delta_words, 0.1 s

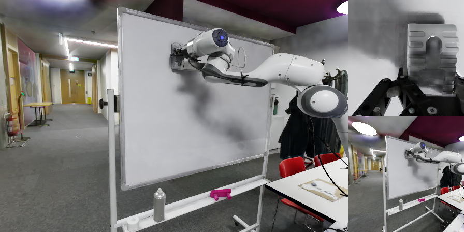R 9 -188 1006, -47 4 88, -88 -1 -47, 56. Camera 652, 1 14 99, 100 -4 0

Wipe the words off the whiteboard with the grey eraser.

R right 10 up 5 near 2 tipaway 0 close 40
